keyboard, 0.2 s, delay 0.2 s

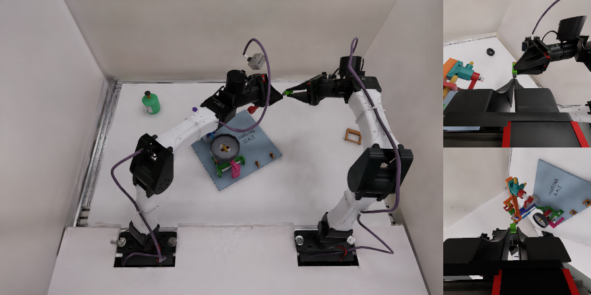R 226 664 599, -67 55 50, 20 78 -59, 13. L 181 660 581, 86 15 49, 48 -60 -64, 4. Camera 950, -1 87 50, 100 1 0

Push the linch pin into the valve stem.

R> z22 L> x4
